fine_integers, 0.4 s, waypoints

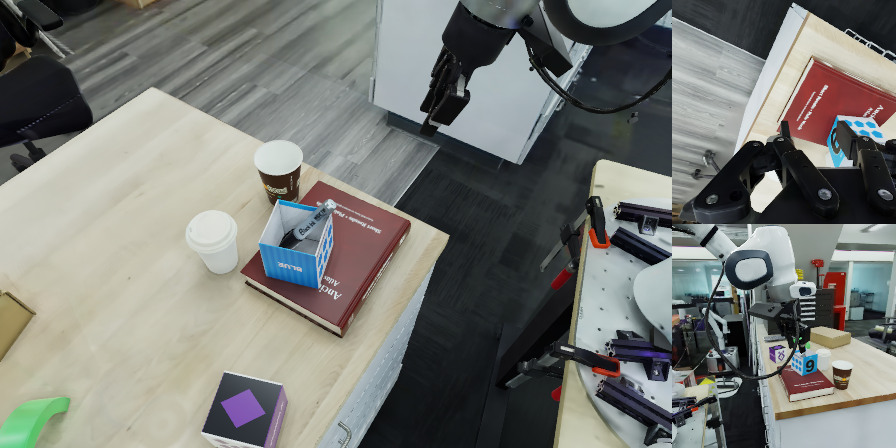R 457 -15 242, 25 9 -97, -27 96 2, 50. Camera 375 510 659, 24 -55 -80, -91 -40 0
45742,-1526,24157,-3949,28544,813,5027

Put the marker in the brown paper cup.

53489,12102,18999,-6409,25458,1744,4996
